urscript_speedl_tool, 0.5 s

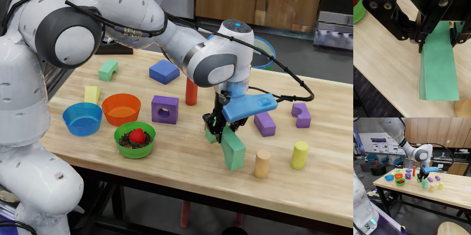R 135 895 1000, -2 100 0, 91 1 41, 35. Camera 983, 0 64 77, 100 0 0

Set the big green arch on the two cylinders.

speedl(in_tool([-0.044, 0.064, -0.092, 0.01, 0.00, 0.90]), a=5)
rq_move(254)
